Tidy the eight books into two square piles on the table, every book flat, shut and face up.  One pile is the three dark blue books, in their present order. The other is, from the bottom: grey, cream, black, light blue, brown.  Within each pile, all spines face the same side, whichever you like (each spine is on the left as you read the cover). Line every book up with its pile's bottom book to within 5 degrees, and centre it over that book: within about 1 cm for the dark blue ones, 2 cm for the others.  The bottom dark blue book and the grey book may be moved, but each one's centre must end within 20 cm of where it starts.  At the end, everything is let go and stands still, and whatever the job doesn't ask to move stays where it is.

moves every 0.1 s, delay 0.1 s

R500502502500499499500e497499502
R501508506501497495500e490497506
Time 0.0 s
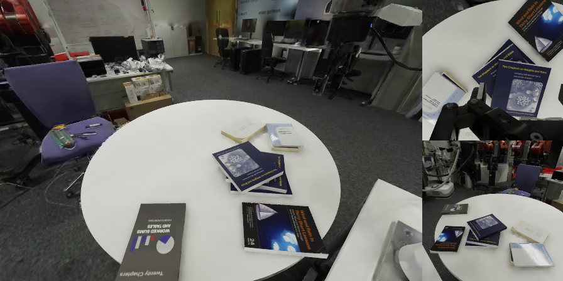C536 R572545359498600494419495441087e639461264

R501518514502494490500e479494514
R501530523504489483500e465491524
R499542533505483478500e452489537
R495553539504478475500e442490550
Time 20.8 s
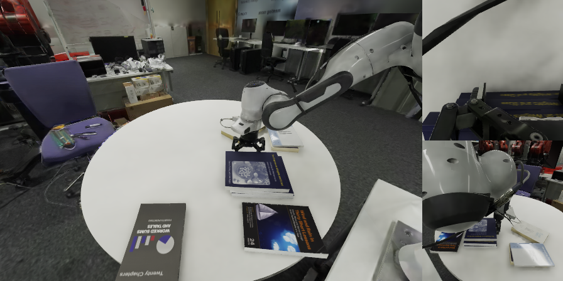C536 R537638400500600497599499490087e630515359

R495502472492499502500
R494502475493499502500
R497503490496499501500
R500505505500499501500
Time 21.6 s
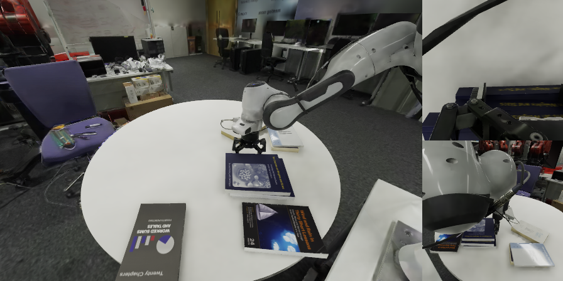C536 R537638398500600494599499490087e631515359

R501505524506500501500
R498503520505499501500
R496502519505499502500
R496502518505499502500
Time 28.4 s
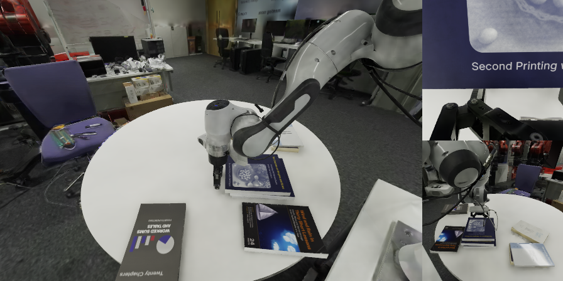C536 R501640368500600500490500400087e597508351

R530499495500500497500
R535498494500500496500
R538497493500499495500
R543498490499499493500
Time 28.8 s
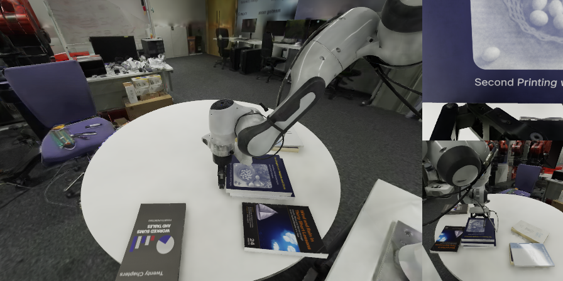C536 R506640368501600500490500401087e599506352

R549499489499497492500
R552499488499496492500
R555499489499496493500
R559500489500496494500
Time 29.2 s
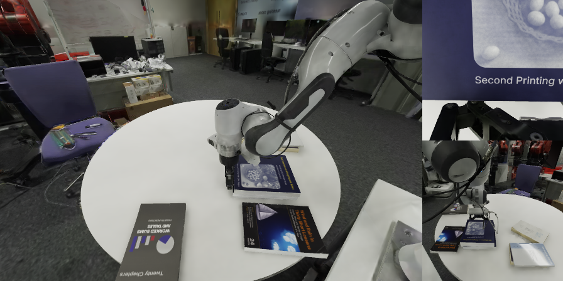C536 R515640366505600499492500400087e603502351

R561501490500495495500
R562501490500495496500
R562502490500495497500
R562502491500496497500
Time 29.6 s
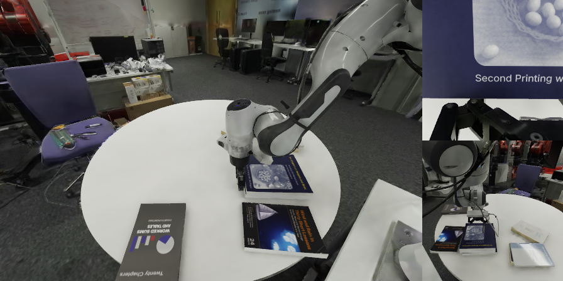C536 R525639365508600500496500400087e608498350

R561502491500496498500
R561501492500496498500
R561501492500496498500
R561501493500496498500
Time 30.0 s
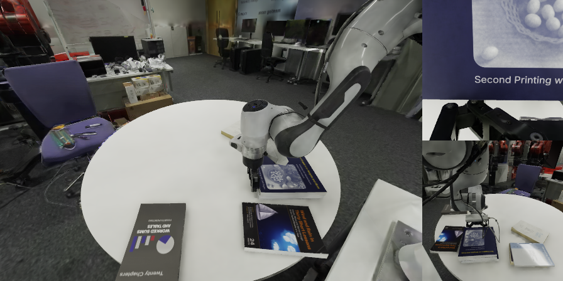C536 R537639363508600500499500400087e615494348

R559501494500496498500
R557501494500497498500
R555501495500498498500
R554501496
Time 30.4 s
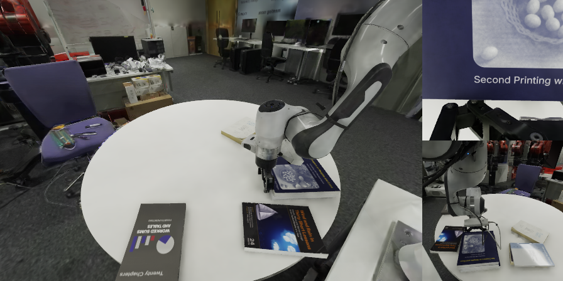C536 R548639362508600501503500400087e620490346

R544501497
R534501497
R525501498
R521501498
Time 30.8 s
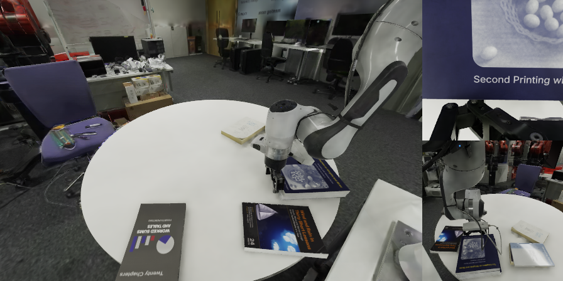C536 R555639362508600501504500400087e623487344

R503502498499500504500
R487502499499501510500
R487502499499501510500
R489501498499501508500
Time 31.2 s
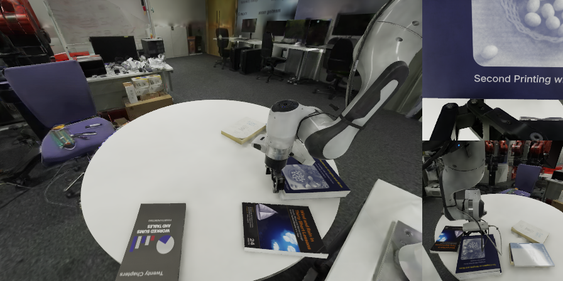C536 R555639362506600501504501400087e624487344

R492502497499501506500
R493502496499501505500
R493502496499501505500
R494502496499501505500
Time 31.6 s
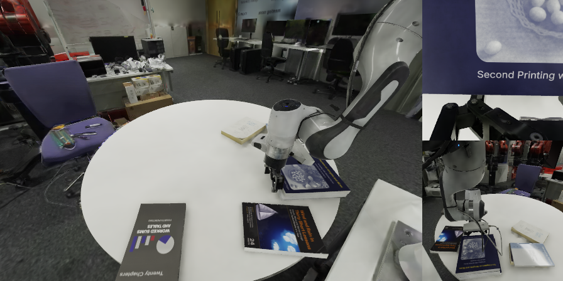C536 R554639362503600501504501400087e624487344

R495502496499501504500
R497502497
R498502499
R498501500
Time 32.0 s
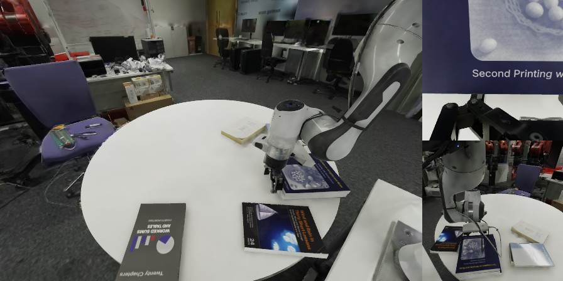C536 R553639361500600500503500400087e624487344

hold
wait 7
R490494501
R481489500
R483466499
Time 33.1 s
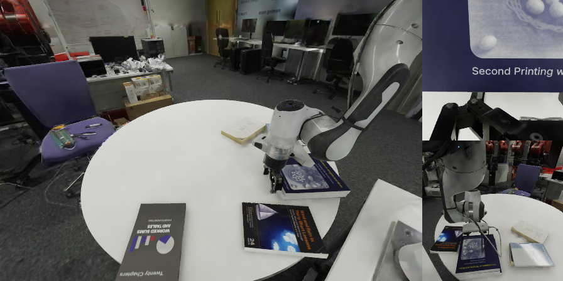C536 R551639362499600501503501400087e624487344

R488444498
R508437510500491497500
R530437522501480496500
R549456531501470495500
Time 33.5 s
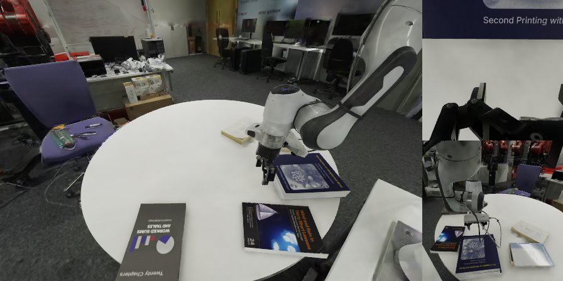C536 R543626364495600500506500400087e627483340

R557473535500464496500
R556488535498460497500
R551494535497459498500
R544497535496458499500
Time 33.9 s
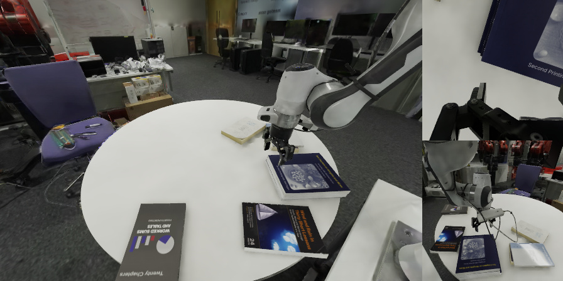C536 R558617377498600503539503408087e639478333

R539497538496457500500
R536498541496456500500
R536499543496456501500
R535502543496456501500
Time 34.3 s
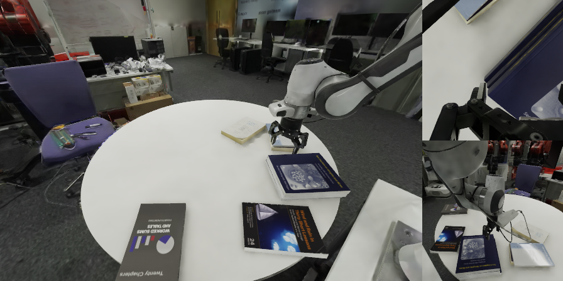C536 R570617388499600501570501428087e648482334

R535505544496456501500
R531517539495460501500
R528528534495463501500
R515541518496474501500
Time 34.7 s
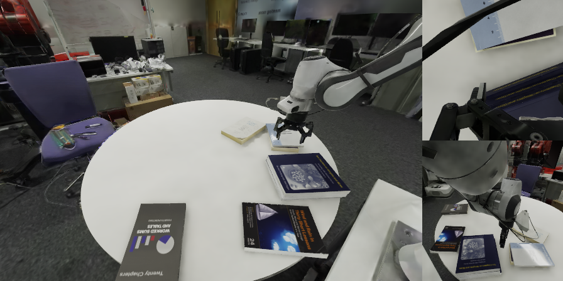C536 R583619404500600499594500467087e657491338

R503550505496484502500
R494553495496491501500
R489553493497494501500
R490536497499496502500
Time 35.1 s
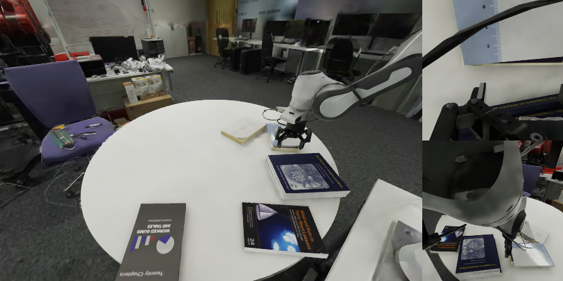C536 R587633405501600496598499482087e660501344

R493519501
R497505504
R500498505
R500497504
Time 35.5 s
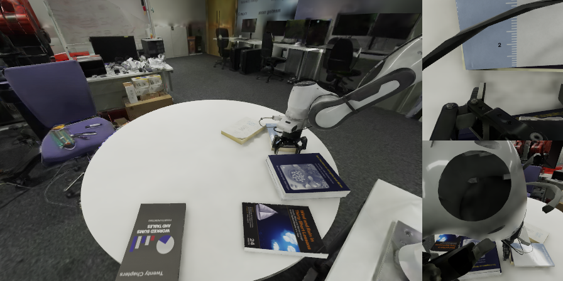C536 R584641405500600495599500485087e659507348

R500497501
R500498499
R501498499
R501499498
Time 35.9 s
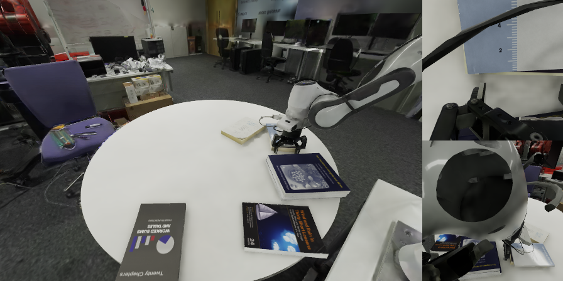C536 R584641406499600496599500484087e659507348

R501499498
R501499498
R501499498
R501499498
R501499498
R501499498
R501498504
R502498510
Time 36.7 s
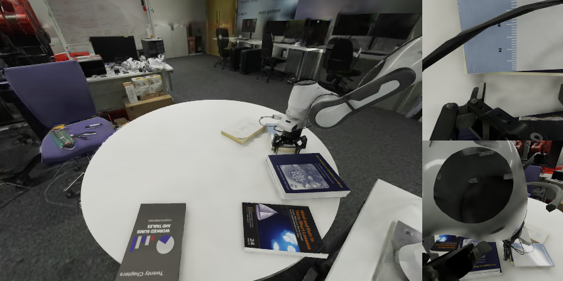C536 R584641406499600496599500485087e659507348

R500498518500504499500
R498497524500507499500
R495498530499511499500
R491499532499515499500
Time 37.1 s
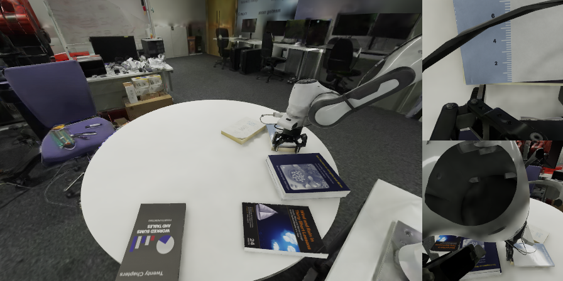C536 R585639409499600497599501483087e659507348

R490502539499520499500
R492504546499523499500
R495506553499527498500
R499507558499529498500
